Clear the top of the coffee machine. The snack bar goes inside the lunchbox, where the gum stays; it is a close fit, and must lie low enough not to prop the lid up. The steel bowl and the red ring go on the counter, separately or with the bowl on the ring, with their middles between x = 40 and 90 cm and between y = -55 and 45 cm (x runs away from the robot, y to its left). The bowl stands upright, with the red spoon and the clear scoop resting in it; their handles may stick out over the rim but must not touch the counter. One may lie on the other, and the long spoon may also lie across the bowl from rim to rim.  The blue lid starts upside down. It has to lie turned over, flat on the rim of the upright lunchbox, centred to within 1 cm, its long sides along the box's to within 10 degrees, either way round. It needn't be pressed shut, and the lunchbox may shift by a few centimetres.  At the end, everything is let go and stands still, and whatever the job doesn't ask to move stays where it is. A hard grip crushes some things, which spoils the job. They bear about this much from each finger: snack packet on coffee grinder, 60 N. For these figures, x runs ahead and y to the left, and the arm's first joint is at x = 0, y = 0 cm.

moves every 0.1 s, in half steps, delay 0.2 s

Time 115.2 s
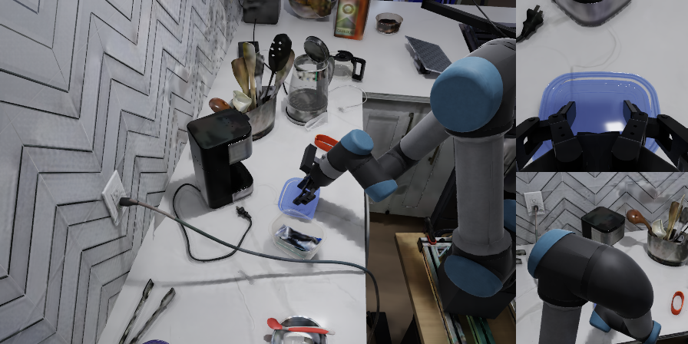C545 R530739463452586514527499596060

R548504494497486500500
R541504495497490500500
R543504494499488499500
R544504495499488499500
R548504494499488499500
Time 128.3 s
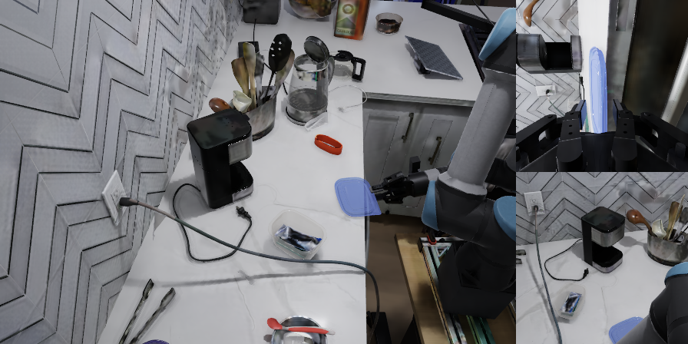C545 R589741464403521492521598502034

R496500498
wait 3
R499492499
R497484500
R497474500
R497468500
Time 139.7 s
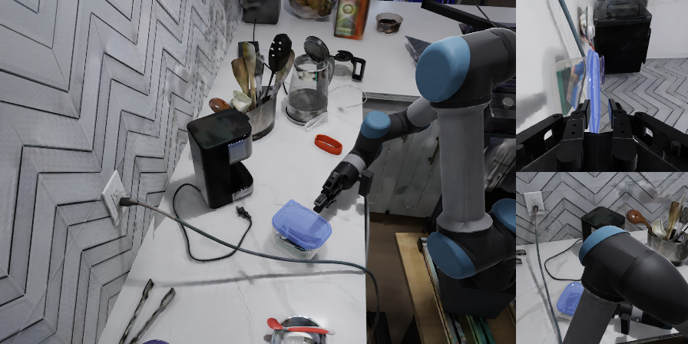C545 R541721436436507424495400495024

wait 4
R496500496
R493500490
R491500487
R489500485
R489500485
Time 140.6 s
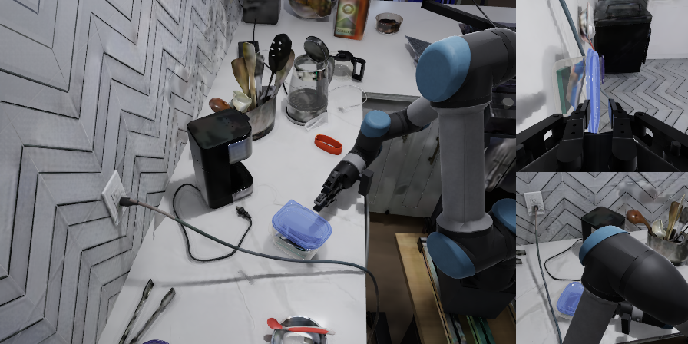C545 R541721436436507424496400495024

R491502487
R492502488
R492502488
R492502488
R492502488
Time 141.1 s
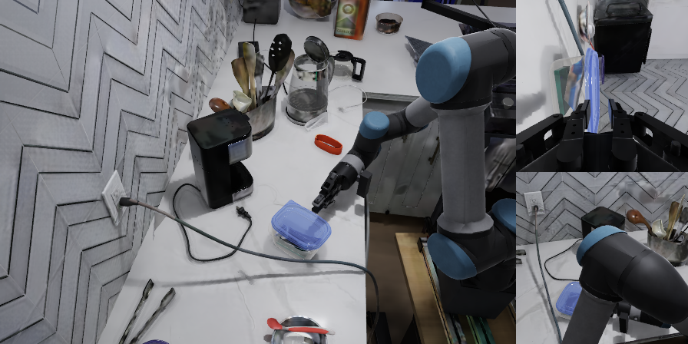C545 R539721435436507424496400494024

R493502490
R495502488
R495502488
R495500488
R493500490
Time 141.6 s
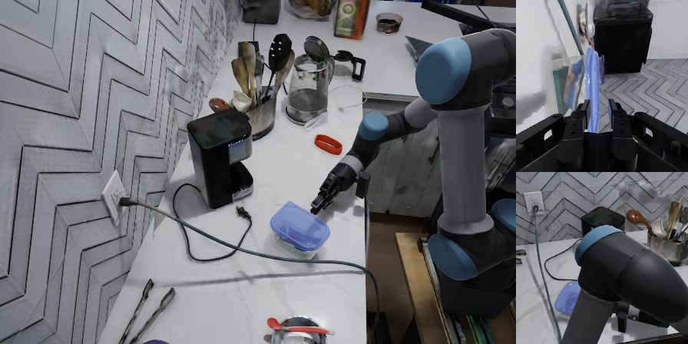C545 R538721434436507424496400494024

R493500490
R495502491
R495502491
R496502490
R496502490
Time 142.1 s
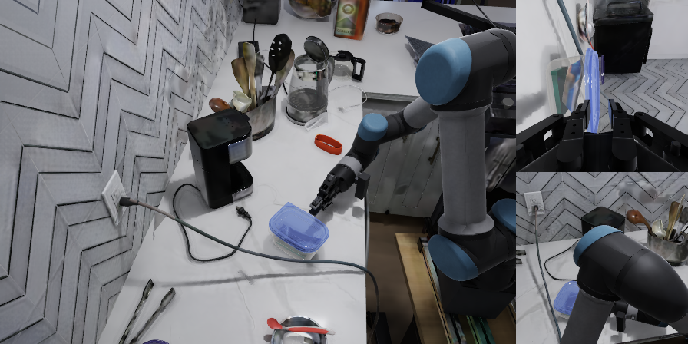C545 R537721433436507424496400494024

R496502490
R496502493
R497502494
R499502496
R499502496
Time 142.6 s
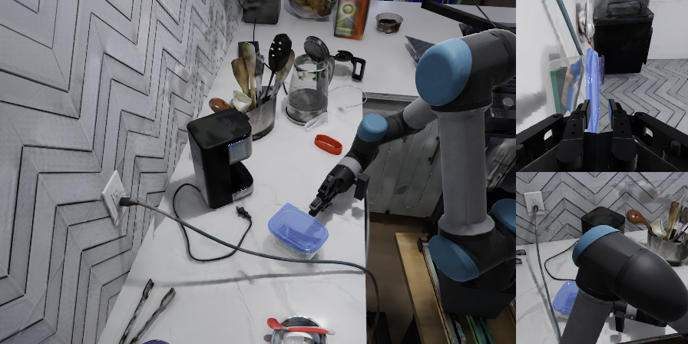C545 R537721432436507424496400494024

R499502496
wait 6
R509492510
R517484519
R520460522500500500540
R519440524500500500540
R519412524500500500540
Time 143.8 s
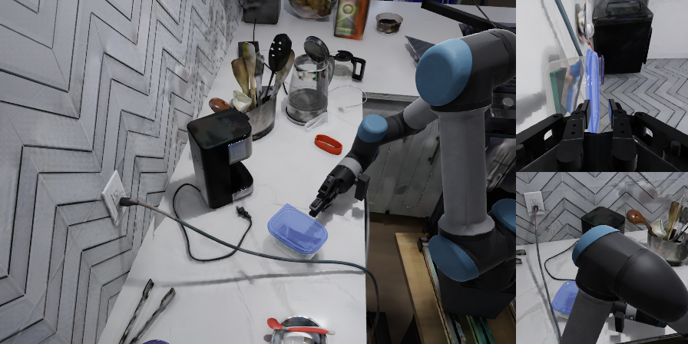C545 R537720432435507424495400495024

R517392525501500501540
R516388523501500501540
R516390521501500501535
R512418516501500501521
R508444512503500500521
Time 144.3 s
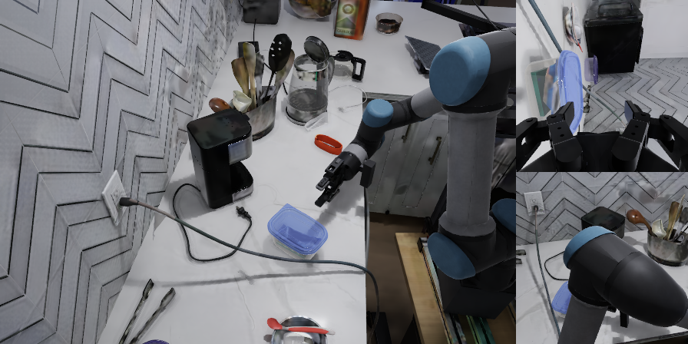C545 R540708435435506424495400496064

R504468507503500500513
R503482506
R501490504
R501494504
R501496504
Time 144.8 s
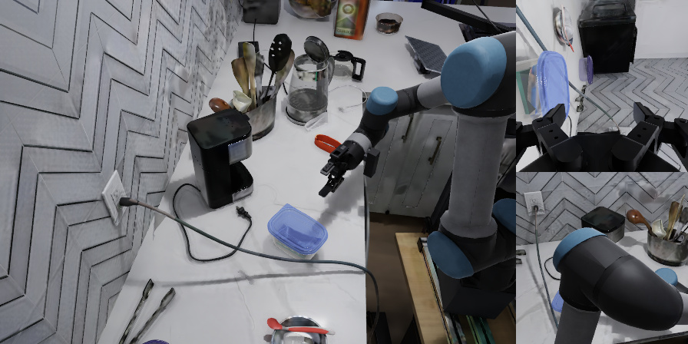C545 R541700436435507424495400495085

hold
hold
hold
hold
hold
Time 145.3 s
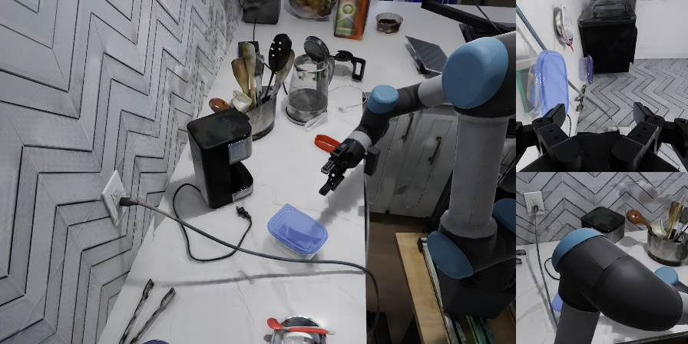C545 R541699437435507424495400494085

hold
hold
hold
hold
hold
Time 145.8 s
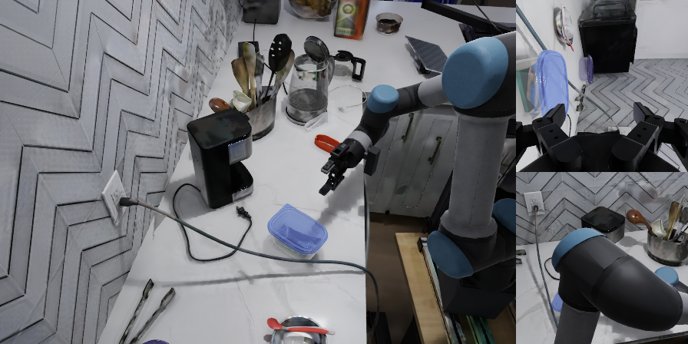C545 R541699437435507424495400494085

hold
hold
hold
hold
hold
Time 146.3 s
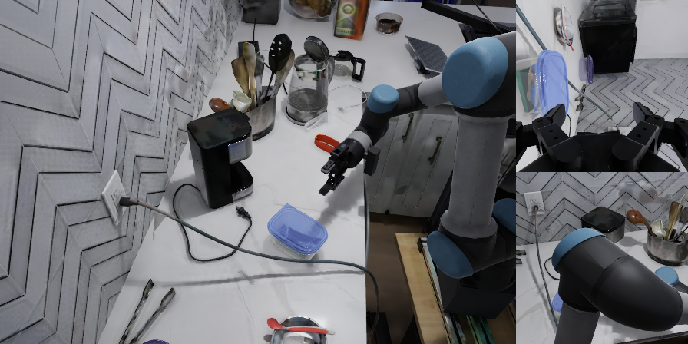C545 R541699437435507424495400494085

done
